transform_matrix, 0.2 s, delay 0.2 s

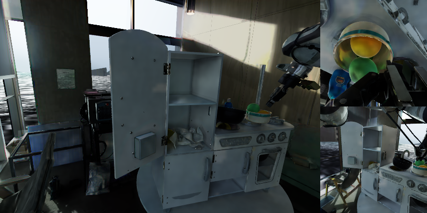R 508 -381 592, 36 25 -90, -57 82 0, 23. Camera 56 496 746, 87 -45 -22, -45 -89 3
matrix: -0.737 -0.574 0.357 0.508 -0.515 0.819 0.255 -0.381 -0.439 0.004 -0.899 0.592; gripper: 0.023

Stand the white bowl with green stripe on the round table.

matrix: -0.806 -0.439 0.397 0.517 -0.392 0.898 0.198 -0.366 -0.443 0.004 -0.896 0.586; gripper: 0.024
